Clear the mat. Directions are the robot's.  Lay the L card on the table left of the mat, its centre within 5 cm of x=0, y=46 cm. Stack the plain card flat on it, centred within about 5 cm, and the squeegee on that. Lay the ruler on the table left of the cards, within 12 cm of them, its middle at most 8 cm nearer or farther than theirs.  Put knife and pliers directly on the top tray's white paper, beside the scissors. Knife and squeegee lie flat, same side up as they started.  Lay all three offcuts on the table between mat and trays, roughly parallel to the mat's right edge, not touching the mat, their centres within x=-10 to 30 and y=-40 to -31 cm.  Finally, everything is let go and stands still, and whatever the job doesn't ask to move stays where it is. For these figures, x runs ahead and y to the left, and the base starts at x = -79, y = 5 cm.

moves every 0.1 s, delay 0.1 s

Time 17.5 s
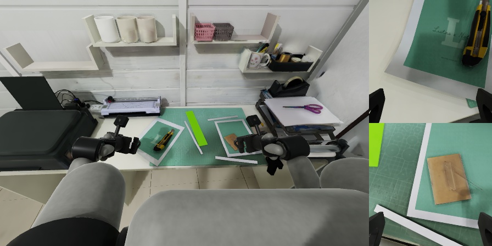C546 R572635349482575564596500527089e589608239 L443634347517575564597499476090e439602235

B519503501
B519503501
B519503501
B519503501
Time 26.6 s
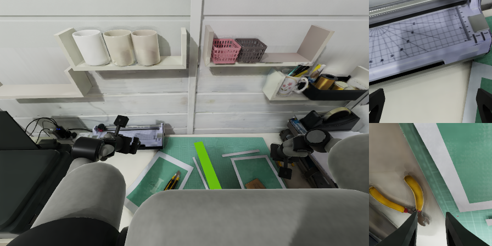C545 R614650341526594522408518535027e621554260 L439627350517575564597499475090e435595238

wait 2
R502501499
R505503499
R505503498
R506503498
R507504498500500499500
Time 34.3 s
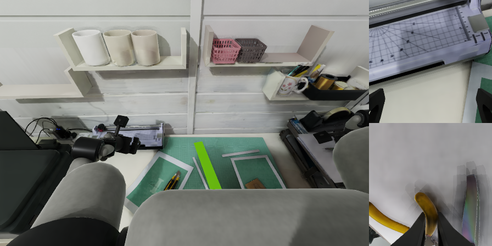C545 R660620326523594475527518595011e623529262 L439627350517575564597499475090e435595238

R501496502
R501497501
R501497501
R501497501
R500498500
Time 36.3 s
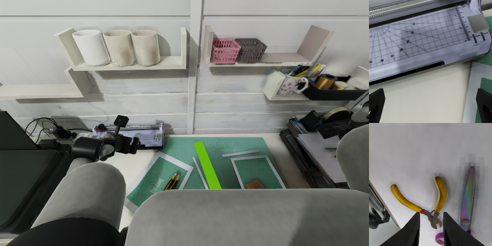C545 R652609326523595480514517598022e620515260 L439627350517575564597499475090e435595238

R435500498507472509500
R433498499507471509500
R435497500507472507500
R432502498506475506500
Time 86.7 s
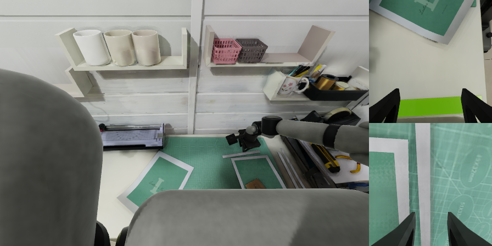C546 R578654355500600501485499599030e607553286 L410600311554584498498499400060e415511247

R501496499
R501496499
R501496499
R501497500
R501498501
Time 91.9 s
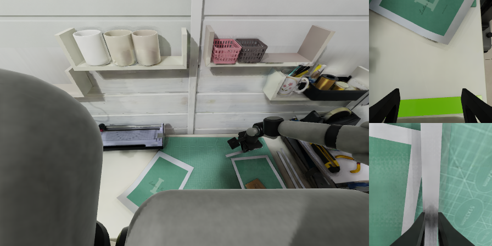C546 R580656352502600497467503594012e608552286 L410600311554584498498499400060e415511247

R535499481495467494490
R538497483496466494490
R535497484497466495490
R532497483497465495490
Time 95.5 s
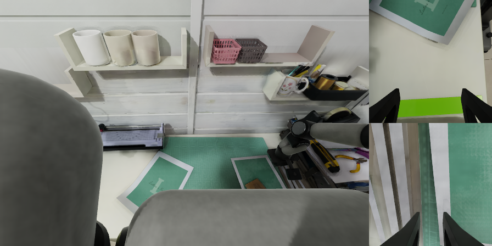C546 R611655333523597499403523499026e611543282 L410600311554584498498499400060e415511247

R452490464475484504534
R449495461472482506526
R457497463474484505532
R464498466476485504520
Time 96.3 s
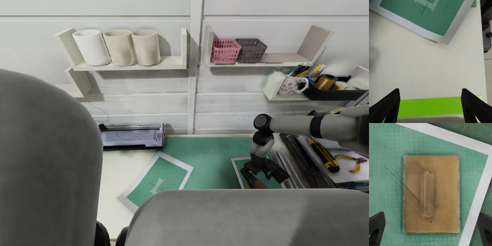C546 R582651310521586454409501458088e599549294 L410600311554584498498499400060e415511247

R503499498
R501498502
R499498504
R500498502
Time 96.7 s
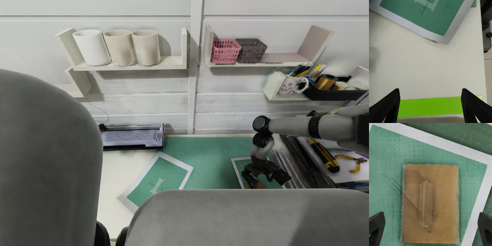C546 R582651308523585452410500457089e598549295 L410600311554584498498499400060e415511247

R501499501
hold
hold
hold
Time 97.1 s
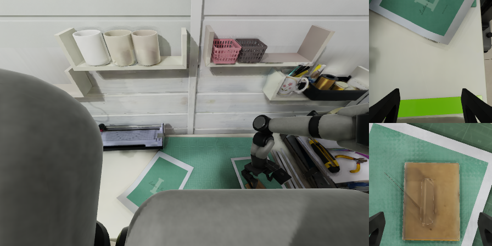C546 R583651308523585452409501458089e598549295 L410600311554584498498499400060e415511247

hold
R500502499
R500505499
R500507499
R499508498
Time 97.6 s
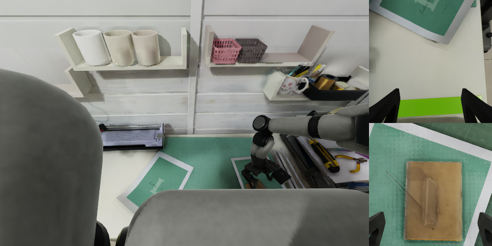C546 R583652309523585453410501457089e598549295 L410600311554584498498499400060e415511247

R498507498
R498507498e493498504
R499507499500501501500e492497505
R500504500
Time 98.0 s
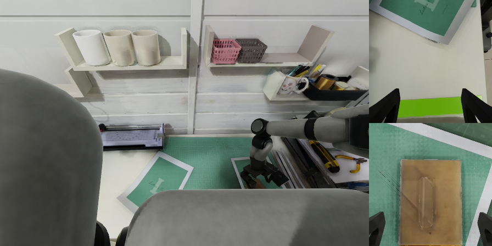C546 R583655307522585452409500458089e597551296 L410600311554584498498499400060e415511247

R500504503
R500506501
R499505500
R498506497e494500504
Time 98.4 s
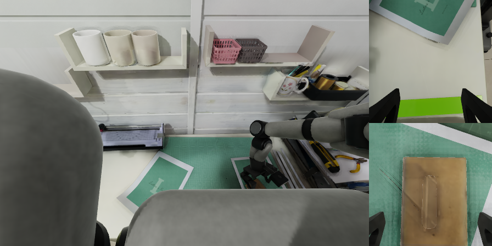C546 R583656309523585453409501458089e596551296 L410600311554584498498499400060e415511247

R499507498e492500504
R500505499
R499504502
R500506500
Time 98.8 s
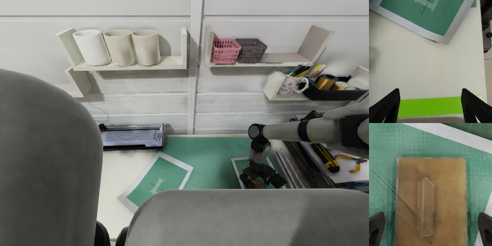C546 R583659307522585452409500458089e594552297 L410600311554584498498499400060e415511247

R500507500
R498507498
R497505498e493500504
R498504499e493498504
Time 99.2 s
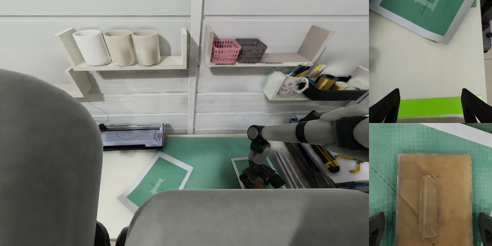C546 R583662308522585452409500458089e593553298 L410600311554584498498499400060e415511247

R500502500
R500500500
R500500500
hold
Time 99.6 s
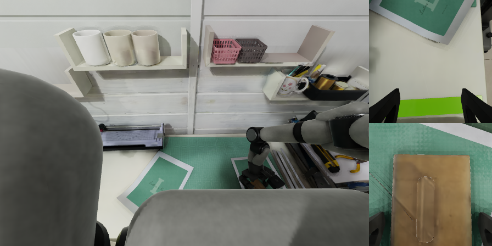C546 R583663307522585452409500458089e591553299 L410600311554584498498499400060e415511247

hold
R500500500500500500460
R500500500500500500460
R500500499500500500460
R500500500500500500460
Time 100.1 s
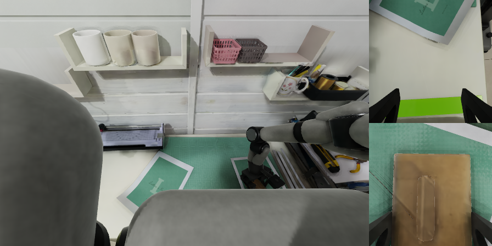C546 R583662308522585452409500458073e591553299 L410600311554584498498499400060e415511247

R500499500500500500460
R500499500500500500460
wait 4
R500491500
R500483500
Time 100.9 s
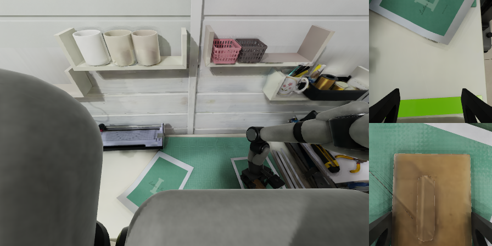C546 R583662308522585452409500458073e591552299 L410600311554584498498499400060e415511247

R496477501501504500490
R496475502501508498490
R490484504503516498490
R483492506504522499490
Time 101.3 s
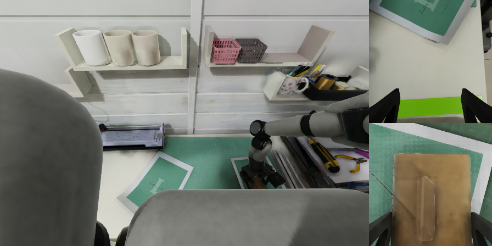C546 R580656307518585451407500464073e593547298 L410600311554584498498499400060e415511247

R479496505504528498490
R479497505505532497490
R478496506505533497490
R475494504505533498490
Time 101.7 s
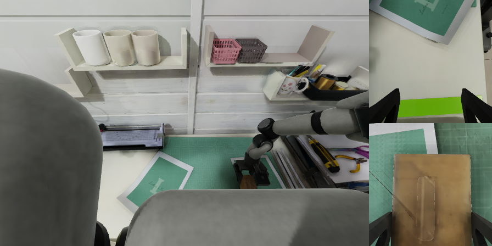C546 R568654311498589454401502510073e596542296 L410600311554584498498499400060e415511247

R475495504505532499490
R476495503504532499490
R476496504504533498490
R473496503504533498490
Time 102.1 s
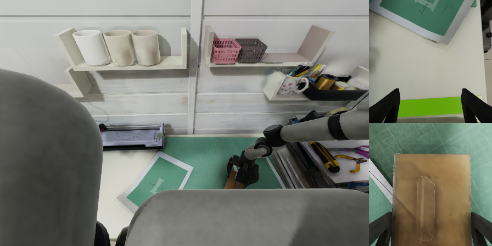C546 R559654313482592465414502550073e601537292 L410600311554584498498499400060e415511247

R472498503503533497490
R472499503502533497490
R471500503501533496490
R470502501500532496490
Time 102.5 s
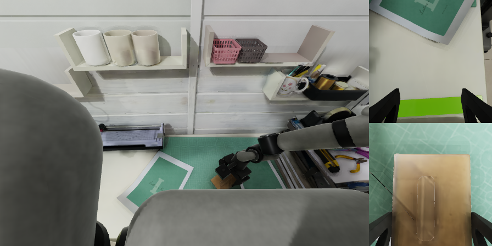C546 R548653316475595482448502585073e603536289 L410600311554584498498499400060e415511247

R468502504500532496490
R463501503500532497490
R463502500500531497490
R465503499500531497490
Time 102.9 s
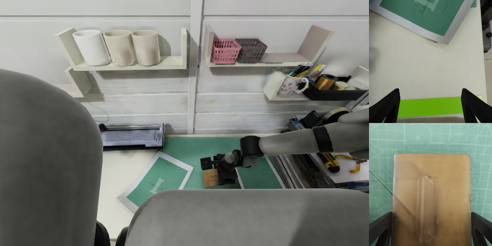C546 R537654319478598498501503600073e601547291 L410600311554584498498499400060e415511247

R467503498499528497490e488555497
R470503496499525498490e487559491
R477504492499518499490
R483504491498511500490
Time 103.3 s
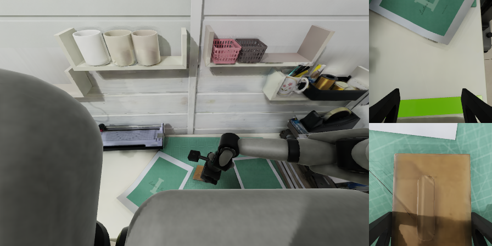C546 R527655321485599508540499592073e597565291 L410600311554584498498499400060e415511247

R489501496499506501490
R494499500e498509496
hold
hold
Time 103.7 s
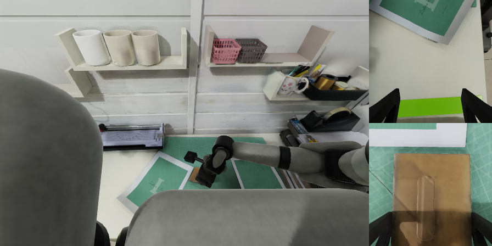C546 R524656320486599507547500588073e594573289 L410600311554584498498499400060e415511247

R498498500
R498498501
R498498501
R499499501
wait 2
R503501498
R507503496
R507506495
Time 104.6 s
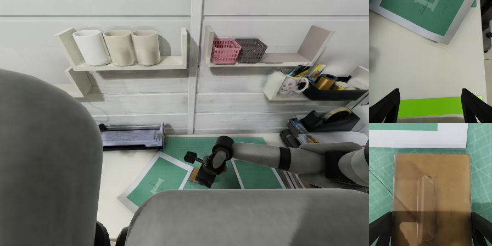C546 R524656320486599508547499588073e595573288 L410600311554584498498499400060e415511247

R505509495
R498507497e498513492
R495505499e496516492
R492504502498498500490
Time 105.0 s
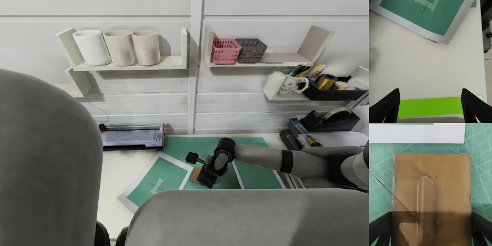C546 R525658320485598509547499588073e595574287 L410600311554584498498499400060e415511247

R487503505497495500490
R484502514499492499490
R481502520499490499490e479494519
R475501524499488500490e473490524
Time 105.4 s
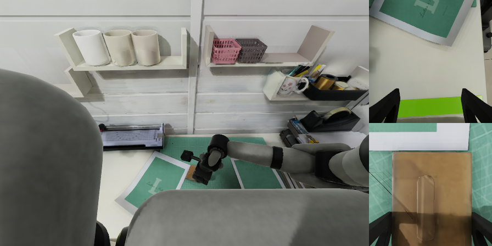C546 R520658323484599507542500591073e591575290 L410600311554584498498499400060e415511247

R471500527499487499490
R468500526500486500490
R467499524501487501490
R471499520500488500490
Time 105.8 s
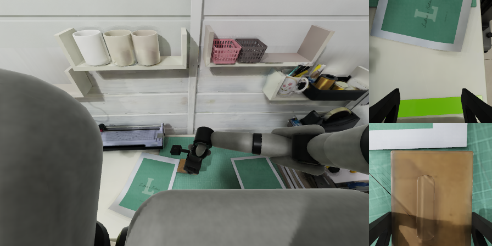C546 R508659335484599503524501597073e578570300 L410600311554584498498499400060e415511247

R473499519500489500490
R476499516500491500490
R478499512500492500490
R482500509500493500490
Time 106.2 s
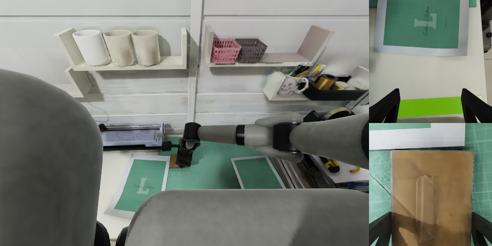C546 R498660342483599501510501599073e567566305 L410600311554584498498499400060e415511247

R484500508500494500490
R489500506500495500490
R492500504500496500490
R496501502
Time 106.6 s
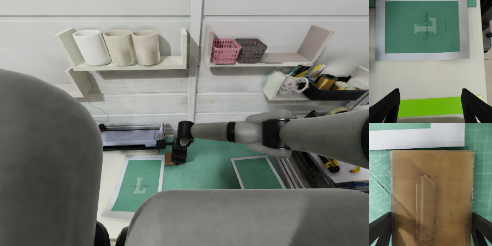C546 R492659345483598500503501600073e560565307 L410600311554584498498499400060e415511247

hold
hold
hold
hold
hold
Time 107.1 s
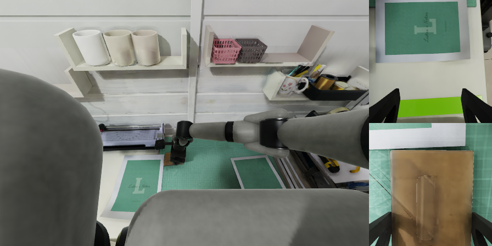C546 R491660345483598499502501600073e559565307 L410600311554584498498499400060e415511247

hold
R505494497
R509488494
R507488480500500497490
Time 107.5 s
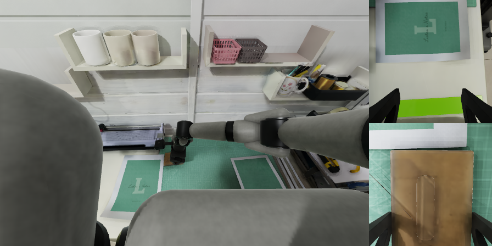C546 R491658344482598499501501600073e560564307 L410600311554584498498499400060e415511247

R507493469501500493490
R500495454500498492490
R497496447500498493490
R497497457499499494490
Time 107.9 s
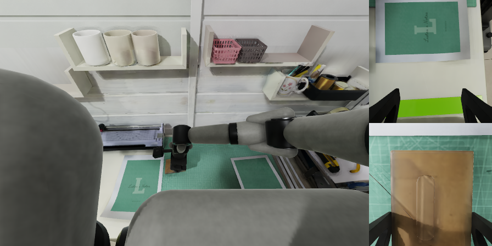C546 R494655331492600500499500600073e563564306 L410600311554584498498499400060e415511247

R496498469499499496490
R498497487
R498497494
R499499497
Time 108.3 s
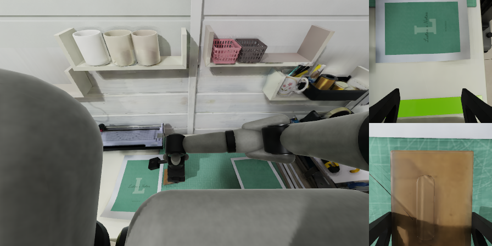C546 R493655322497600499498501600073e562568305 L410600311554584498498499400060e415511247

R500499498
R500499498
R500499498
R499499499
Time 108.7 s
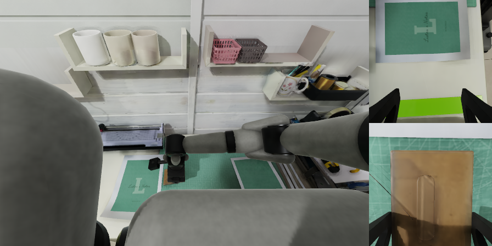C546 R493655321497600499498501600073e562568305 L410600311554584498498499400060e415511247

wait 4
R504503499
R507506499500501500490
R506509498
R506511499
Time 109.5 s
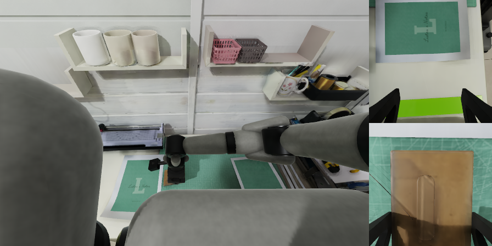C546 R494656320497600499498501600073e562569304 L410600311554584498498499400060e415511247

R500507500
R498504503
R493502504
R490502503
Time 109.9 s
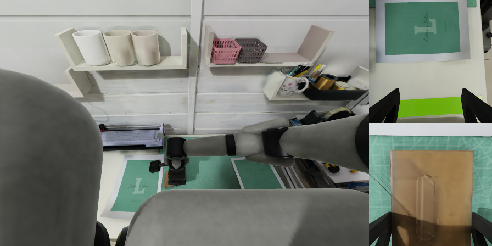C546 R493658320497600499498501600073e561569304 L410600311554584498498499400060e415511247

R484502503500498500490e482493504
R480502505500497500490e477490505
R476501505500495501490
R474501505500495501490
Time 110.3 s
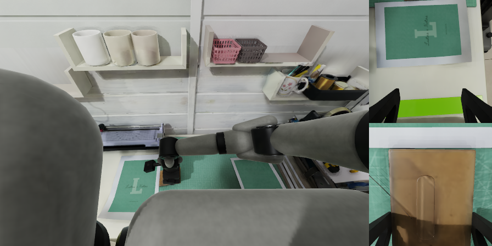C546 R487659321497600499496501600073e554568305 L410600311554584498498499400060e415511247

R476502504500495501490
R477503504500495501490
R480502504500496500490
R482500502500497500490
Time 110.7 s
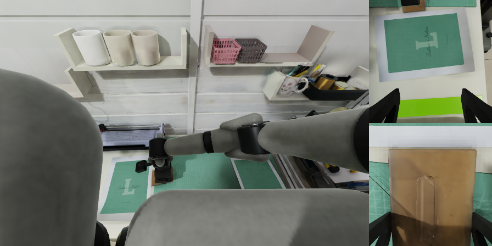C546 R478660323497600499490500600073e545566305 L410600311554584498498499400060e415511247

R485500500499497501490
R488501500499497501490
R491502502
R492502501
